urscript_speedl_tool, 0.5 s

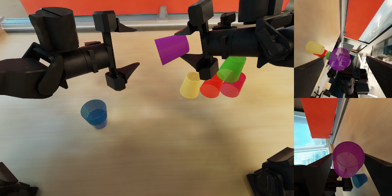R 95 237 387, -66 41 63, 34 91 -24, 57. L -34 238 369, 76 18 63, -5 -94 33, 86. Camera 465, 0 77 63, 100 0 0

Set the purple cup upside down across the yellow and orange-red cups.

speedl(in_tool([0.029, 0.021, -0.020, -0.36, 0.12, -0.58]), a=5) # right
rq_move(104) # right
speedl(in_tool([0.015, 0.002, -0.031, -0.04, 0.11, -0.03]), a=5) # left
rq_move(0) # left
